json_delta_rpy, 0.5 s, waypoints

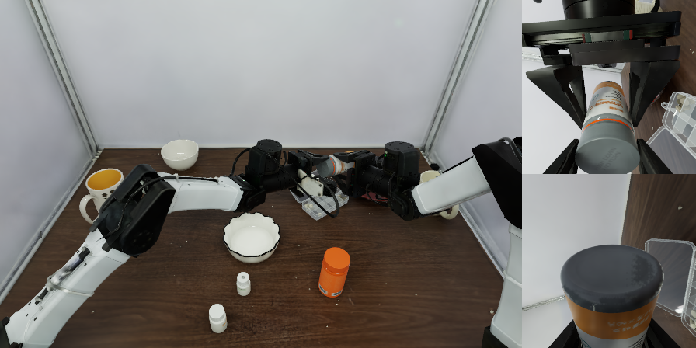R 477 -201 131, 78 58 -24, -28 -2 -96, 52. L 464 -160 133, 46 -88 -12, -22 1 -97, 50. Camera -193 -8 648, 78 1 -63, 1 -100 0

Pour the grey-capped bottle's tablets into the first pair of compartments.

{"right": {"position": {"x": 1.0, "y": -2.0, "z": -0.6}, "rotation": {"roll": -0.2, "pitch": -0.2, "yaw": -0.7}, "grip": 0.97}, "left": {"position": {"x": -0.5, "y": -0.4, "z": -1.0}, "rotation": {"roll": 0.4, "pitch": -0.2, "yaw": -0.5}, "grip": 0.10}}
